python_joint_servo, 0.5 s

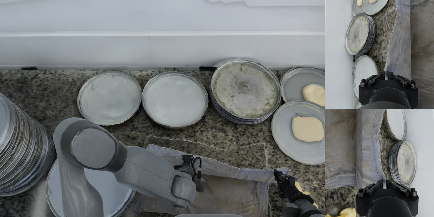R joints 20 -40 -79 136 -6 -7 -20, 342 -415 208, 74 6 -67, 67 -9 74, 10. L joints -67 -90 99 -126 -108 35 -40, 392 -76 237, 60 -25 -76, -77 8 -63, 10. Camera 72 34 1268, 46 0 -89, 1 -100 0
right.servo_j([0.352, -0.706, -1.381, 2.367, -0.107, -0.122, -0.349])
right.gripper.move(0.010)
left.servo_j([-1.175, -1.572, 1.736, -2.192, -1.891, 0.619, -0.706])
left.gripper.move(0.010)

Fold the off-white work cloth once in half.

right.servo_j([0.344, -0.735, -1.385, 2.374, -0.119, -0.092, -0.344])
right.gripper.move(0.004)
left.servo_j([-1.184, -1.568, 1.733, -2.207, -1.895, 0.622, -0.679])
left.gripper.move(0.004)
